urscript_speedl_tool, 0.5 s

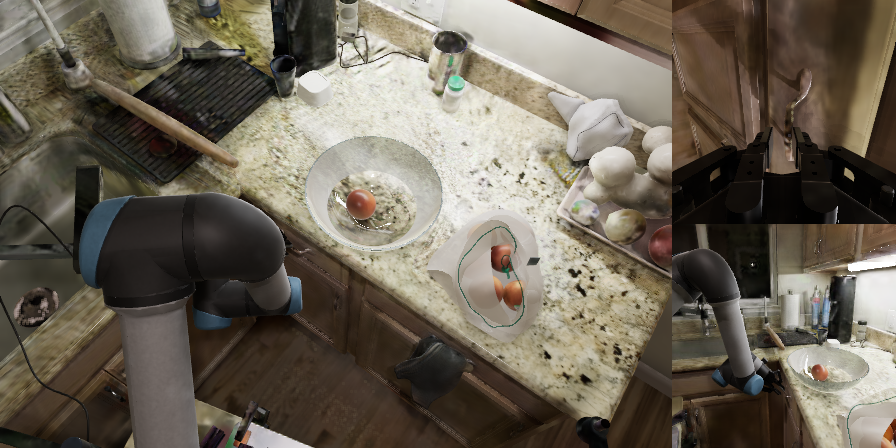R -129 1118 596, 53 74 42, 45 -66 60, 19. Camera 1010, 0 86 51, 100 0 0

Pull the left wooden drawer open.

speedl(in_tool([0.000, 0.001, 0.016, -0.01, 0.00, 0.00]), a=5)
rq_move(198)
